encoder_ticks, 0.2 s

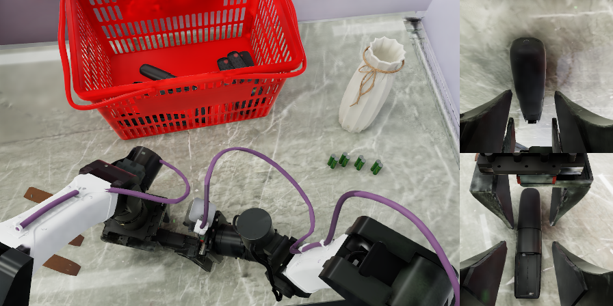R joints 51 115 39 60 -23 -7, 238 92 46, 25 93 -26, 97 -25 1, 54. L joints -25 101 59 -48 0 -101, 252 144 27, 1 0 -100, 97 -25 1, 55. Camera 14 0 870, 44 0 -90, -1 -100 0
2633,3357,2486,2730,1786,1967,54,1758,3192,2717,1498,2050,895,55

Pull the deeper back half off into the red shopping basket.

2644,3392,2506,2746,1798,1969,54,1758,3198,2715,1502,2052,897,54
